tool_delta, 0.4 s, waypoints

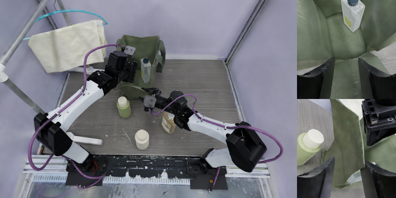R -29 670 436, -91 2 41, 29 -69 66, 45. L -93 646 544, 27 53 81, 94 4 -34, 45. Camera 909, 0 86 52, 100 0 0

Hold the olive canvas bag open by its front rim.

R492531516506486521501 L525494431502518495499
